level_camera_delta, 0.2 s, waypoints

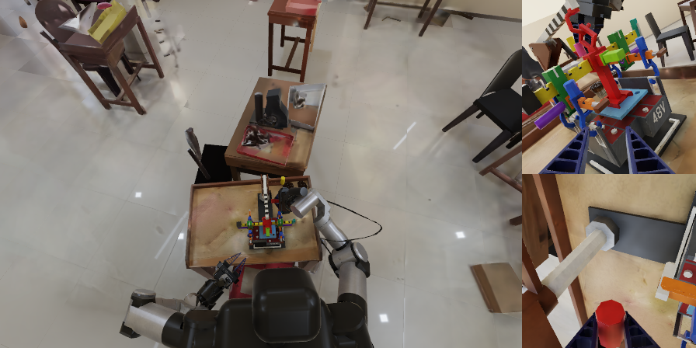R 55 1134 493, -32 85 41, 4 45 -89, 21. L -110 1170 229, 68 -5 73, 69 38 -62, 32. Camera 1338, -2 87 50, 100 2 0

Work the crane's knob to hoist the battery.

R500505510500500500493 L500500500500500500501
